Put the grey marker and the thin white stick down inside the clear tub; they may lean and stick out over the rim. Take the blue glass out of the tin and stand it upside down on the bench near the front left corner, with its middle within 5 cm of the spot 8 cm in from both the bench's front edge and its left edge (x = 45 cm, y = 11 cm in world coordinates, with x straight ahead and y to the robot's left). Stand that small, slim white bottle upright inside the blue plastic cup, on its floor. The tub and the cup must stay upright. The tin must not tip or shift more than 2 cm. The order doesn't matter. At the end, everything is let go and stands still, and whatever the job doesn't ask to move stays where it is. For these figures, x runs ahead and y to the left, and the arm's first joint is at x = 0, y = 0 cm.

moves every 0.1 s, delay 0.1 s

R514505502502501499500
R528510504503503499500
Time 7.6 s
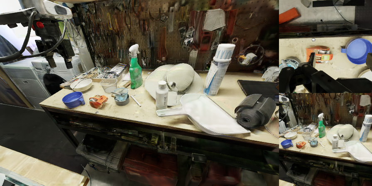C534 R418536351495599487405499531088e355447263

R537514505504504498500
R545517504505504498500
R549518505505504497500
R547516506505503497500
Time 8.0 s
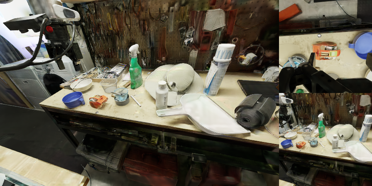C534 R426540352496600491406500535088e357447265

R548516507505503498476
R548517508505503498476
R545516508505503498479
R546519508505503498489
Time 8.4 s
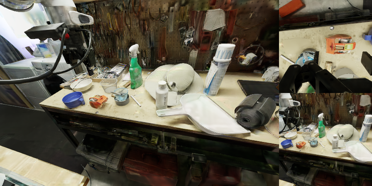C534 R439545354499600496408501539070e361447271

R544519508505503498500
R542518508505503498500
R533513506504502499500
R527513505504502499500
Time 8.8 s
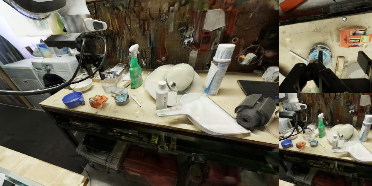C534 R450551355501600500409501542064e365447278

R523512505504502499500
R520512504504501499500
R518511503503501499500
R517509503503501499500
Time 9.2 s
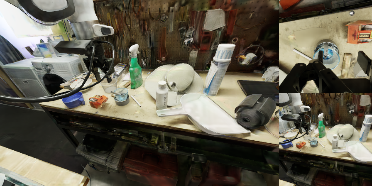C534 R456555356502600503411501545064e368448282

R515507503
R514506502
R514506502503500499500
R514506502
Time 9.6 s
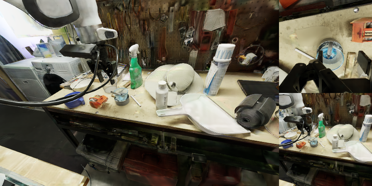C534 R458557357502600504411500546064e369448284

R512505501
R509503501
R508501501
R507499501
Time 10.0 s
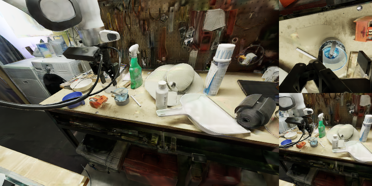C534 R460559357503600505411500546064e370449285

R506499501
R506499501
R505499500
R504500500
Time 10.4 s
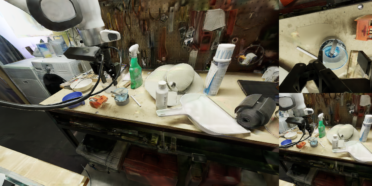C534 R461559357503600506411500546064e370449286

hold
hold
hold
hold
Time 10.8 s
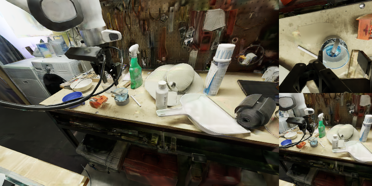C534 R462559357503600506411500545064e371449286

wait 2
R500514502507500496476
R502529504514500493476
R499538500513500494480
R495542494507500497489
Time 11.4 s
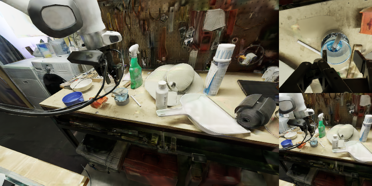C534 R464562359507599514411500546046e371449287

R493533493
R494524497
R495515499
R495511500
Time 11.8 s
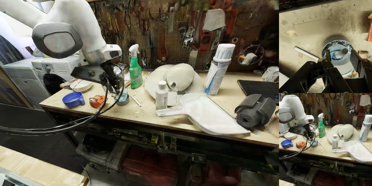C534 R464572358509598518411500546040e373450289

R494506500501499500460
R494504500501499500460
R493502500501499500463
R493502500500499500473
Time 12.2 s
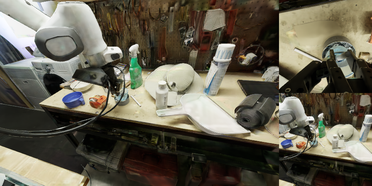C534 R464574358509598518411500546022e373450290

R493502499500499500483
R493502499500499500490
R493502499500499500490
R493502499500500500490
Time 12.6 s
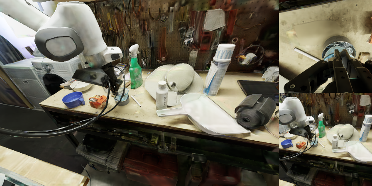C534 R464574358510598518411500545010e373450290

R493501499
R494501499
R494501499
R496501499
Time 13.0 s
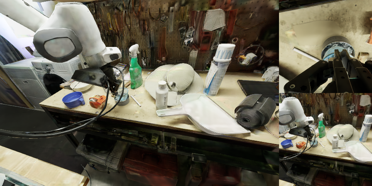C534 R463574358510598519411500545010e373450290

R497495499
R499489499
R500475499
R501461499
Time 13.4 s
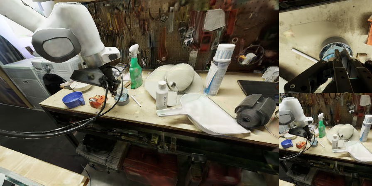C534 R462574358510598519411501545010e372450289

R501449499
R503441500
R505453499
R506467499
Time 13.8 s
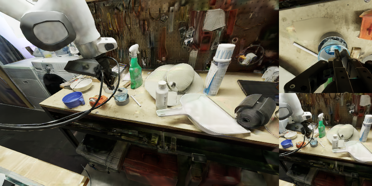C534 R461564358510598519410500544010e369448283

R507482498
R508490497
R509492498
R509492498
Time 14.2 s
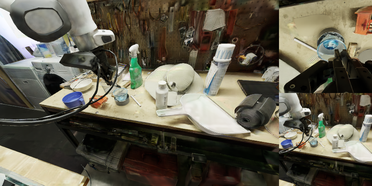C534 R460559358509598520410500544010e367447280

R509492498
R508494499
R506497500
R503500501
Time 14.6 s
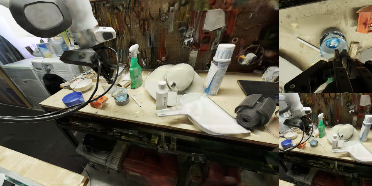C534 R462557358509598519411500545010e367448280

R501503501
R500503501
R500503501
hold
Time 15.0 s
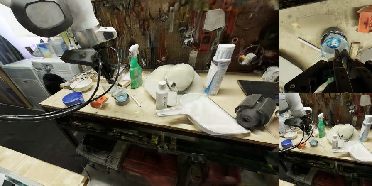C534 R462557358509598518411500545010e368448280

hold
hold
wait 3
R493492512
R486486523499501501490
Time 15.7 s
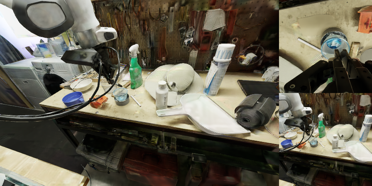C534 R462557358509598518411500546010e368448281

R481480532498502501490
R475485538497503502490
R473492540497504503490
R472500541496504503490
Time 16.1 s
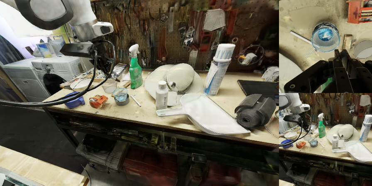C534 R457553367509598517412500548010e367448282

R480504531496503503490
R482509531496503502490
R482513532496504502490
R479515536495504503490
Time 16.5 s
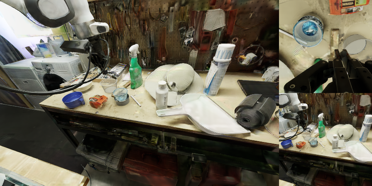C534 R450553378508599514414500551010e368448287

R482512530496503503490
R483517530496503502490
R484521530496503502490
R481526532495504503490
